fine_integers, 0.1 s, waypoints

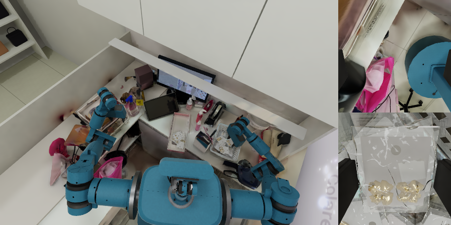R 469 -387 46, 0 -4 -100, -92 -40 1, 56. L 470 405 230, 4 -3 -100, -2 -100 3, 72. Camera -110 48 1288, 53 2 -85, 8 -100 2
46930,-38669,4553,25957,-17065,414,5636,46953,40547,23025,31106,-355,550,7200

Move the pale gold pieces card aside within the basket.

46930,-38669,4353,26045,-16881,270,5430,46949,40552,23035,31108,-357,553,7200
